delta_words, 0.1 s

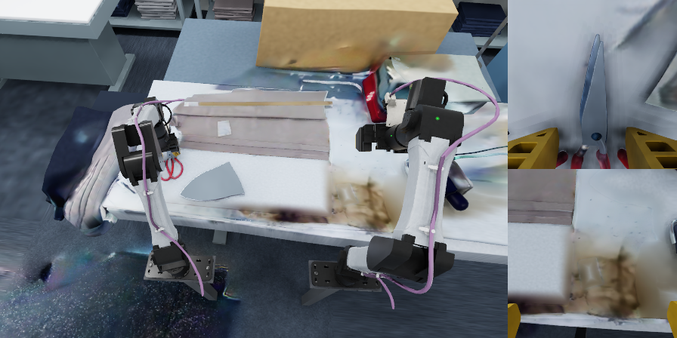R 331 610 430, 4 88 47, 100 -2 -4, 93. L -329 913 591, 0 100 -2, 97 0 24, 41. Camera 926, 0 87 50, 100 0 0

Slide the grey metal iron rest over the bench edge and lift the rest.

R right 0 L right 2 up 40 near 5 ccw 4 open 1
